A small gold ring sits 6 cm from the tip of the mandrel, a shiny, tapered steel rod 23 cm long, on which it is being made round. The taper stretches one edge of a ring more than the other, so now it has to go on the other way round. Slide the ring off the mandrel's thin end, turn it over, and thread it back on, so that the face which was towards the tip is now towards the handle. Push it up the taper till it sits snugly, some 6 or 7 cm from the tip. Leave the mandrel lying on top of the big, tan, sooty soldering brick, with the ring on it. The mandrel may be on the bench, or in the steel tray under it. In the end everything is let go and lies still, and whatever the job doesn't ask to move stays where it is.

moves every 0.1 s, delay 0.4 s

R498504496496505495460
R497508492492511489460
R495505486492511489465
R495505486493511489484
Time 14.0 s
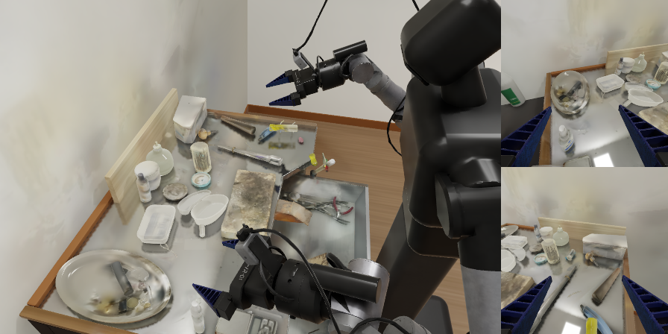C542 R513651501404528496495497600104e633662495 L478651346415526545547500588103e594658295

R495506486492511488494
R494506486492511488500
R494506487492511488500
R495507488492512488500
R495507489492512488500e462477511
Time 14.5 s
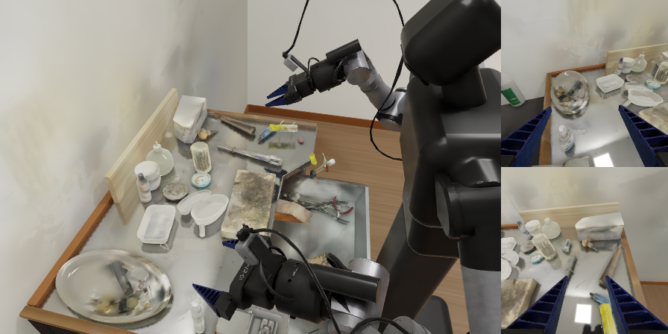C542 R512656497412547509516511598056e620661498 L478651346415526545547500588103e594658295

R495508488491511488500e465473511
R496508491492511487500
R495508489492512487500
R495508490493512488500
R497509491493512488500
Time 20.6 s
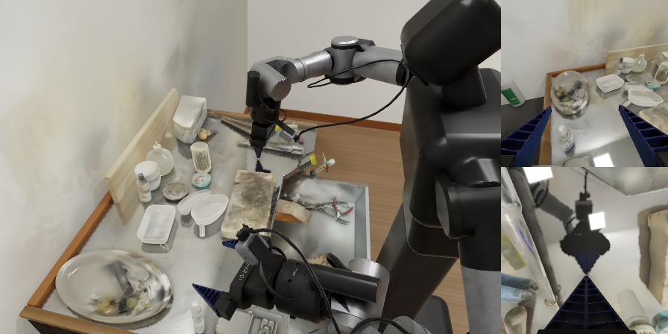C542 R507696473500600500462500408000e570621501 L478651346415526545547500588103e594658295

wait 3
R505486503500500500540
R510473506500500500540
R515475511499497501532
R521484513499494500512
R528494517500493499500
R529498517500492500500
R518500511500495500500
R514503508500497500500
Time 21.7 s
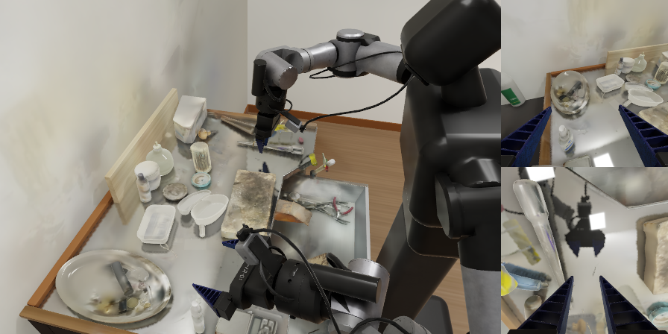C542 R512688477500600500465500406041e574617505 L478651346415526545547500588103e594658295

R515506508499496500500
R513506507499497500500
R506509502
R502511501
R502511501
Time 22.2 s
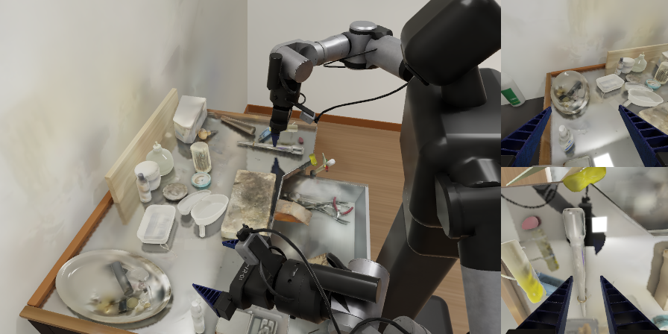C542 R523687483500600501475501403042e584614513 L478651346415526545547500588103e594658295

R501508501
R501508500
R500508500
R500508500
R500507500
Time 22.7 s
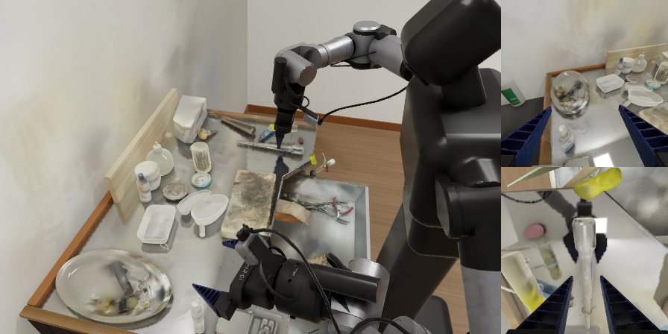C542 R525692485500600500476500403042e587615515 L478651346415526545547500588103e594658295

R500507500
R500504500500500500460
R500502500500500500460
R500501500500500500473
R500500500500500500482
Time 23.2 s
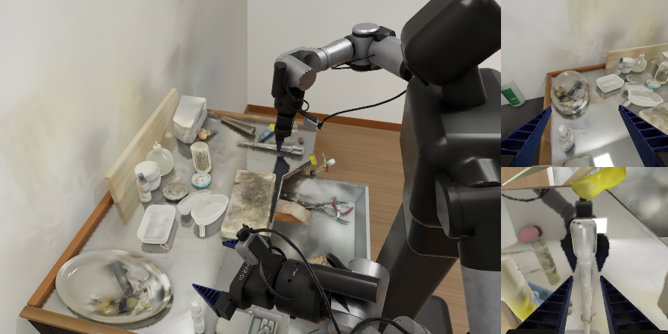C542 R525695485500600500477500403042e587617514 L478651346415526545547500588103e594658295

R500500500500500500482
R500501500500500500482
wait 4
R498485501 L503503514506500494460
R496470501 L507506528511500488460
R493462494500499501490 L508504533511501488460
R493463487500497502490 L507504530510501489475
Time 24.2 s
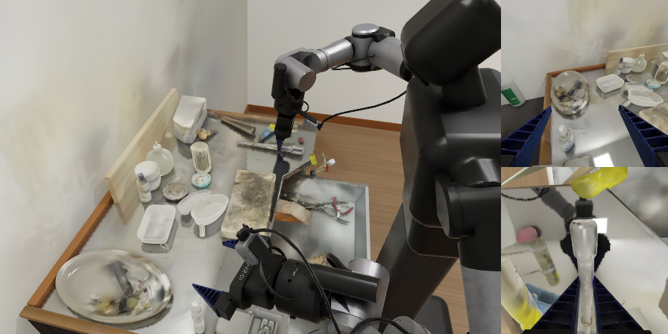C542 R525696485500600500477500403019e587617514 L478651346415526545547500588103e593658296

R496471486500496501490 L505503524508501492487
R494477479500493502490 L505503523508501492500
R492482471499490502490 L505504525509501490500
R492484470499489502490 L505503523508501492500
R492488471500489502490 L505504523508500492500
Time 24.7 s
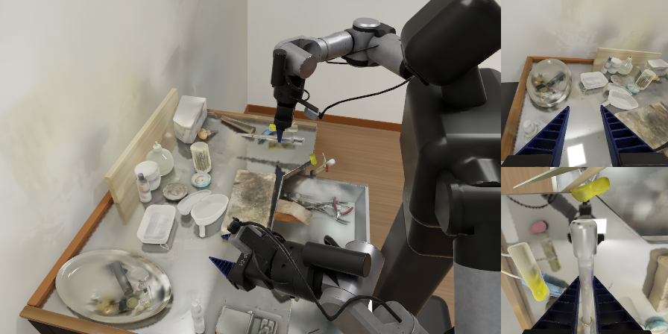C542 R524682481500600501480501402019e584612513 L481654359421534551544475586046e586661299

R491491468500487502490 L506505524509500490500
R491493469500487502490e483493488 L506503524509501491500
R490492470500487502490e484491487 L505504524509501491500
R489492467500486502490 L506505525509501490500
R490493468499488502490 L505504523508501491500
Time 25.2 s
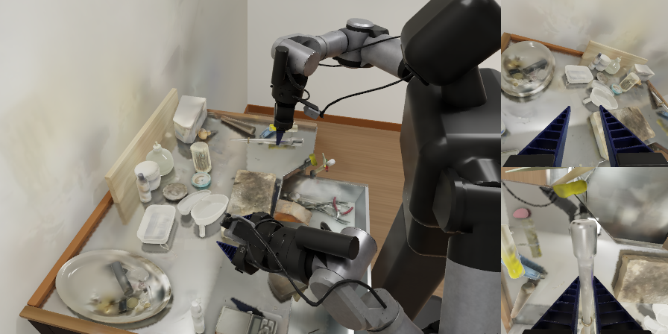C542 R521677468498600500497500400019e578611509 L484656369426538556539456581046e581663303

R490493470499488502490 L505504523508500491500
R489492469500487503490 L506505525509500490500
R491492469500488503490e485491483 L506504523509501491500
R490492470500488502490e485490482 L505505522509501491500
R489492468500487502490 L505506524509500490500
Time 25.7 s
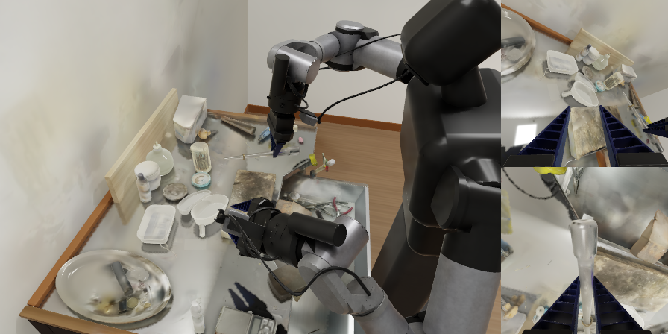C542 R517674450496600498523499403019e567610500 L487658383434541563529436571046e576667310

R490493468499488502490 L506505524508500491500
R494495484499494501490 L507505527510501489500
R497496497 L507506532512501486500
R499497501 L507506532512501487500
R499497500e501490501 L507505527510500490500
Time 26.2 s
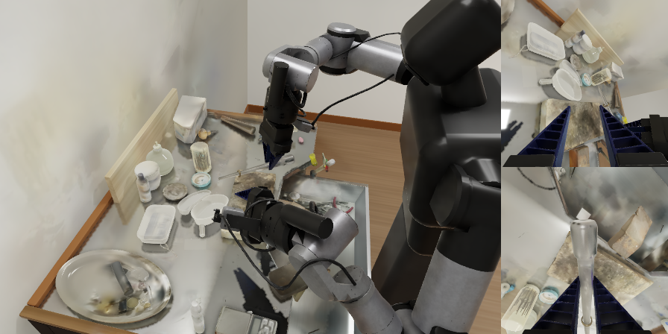C542 R512672433493600496546500411019e561608491 L489661395441540570518421559046e573670318

R499497500e501489501 L505505521508500491500
R498496501 L503502512504501495500
R499498500 L502502510503500496500
L502502512504500495500e498499498
L503502512504500495500e498498496
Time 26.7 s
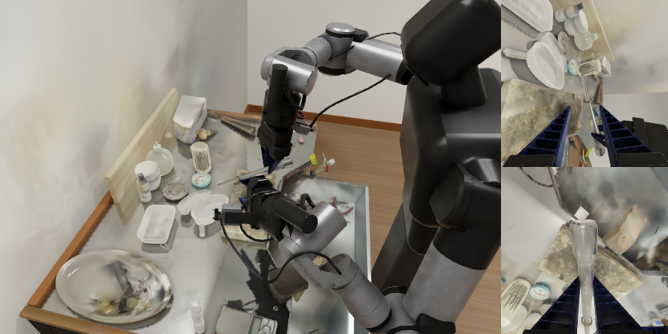C542 R512672432493600496547500412019e559607489 L493663409450537578500410543046e573673326

L502502508503500497500
L502502507503501498500
L502502507503501497500
L502503507502500497500
L502502508503500497500e498498496
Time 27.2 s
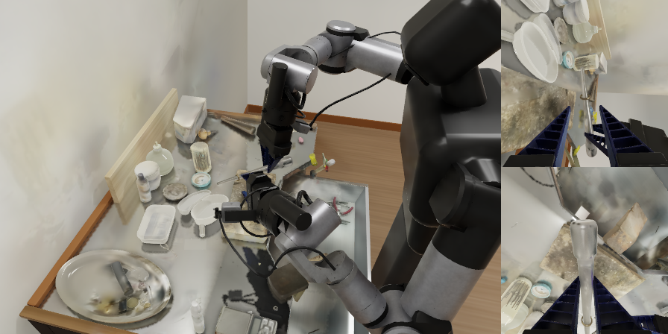C542 R512671432493600496547500411019e559606489 L494664413452536580494408538046e572673327

Re501494501 L501501505502500498500e497497493
Re501494501 L501502501
hold
hold
hold
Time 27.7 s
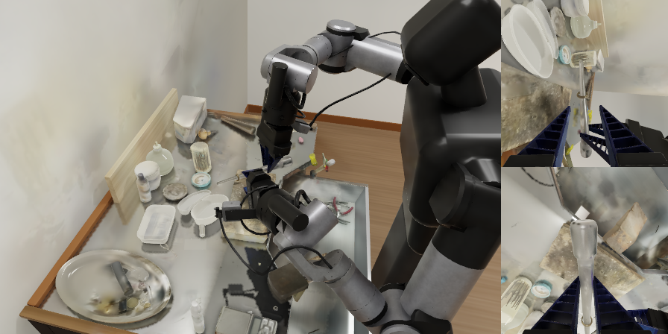C542 R512671432493600496547499411019e559605489 L494665417454534582490406533046e572674328

L495503507500500500485
L490507514500500500485
L489509518500500500491
L489509517
L494505511501500499478e492497501
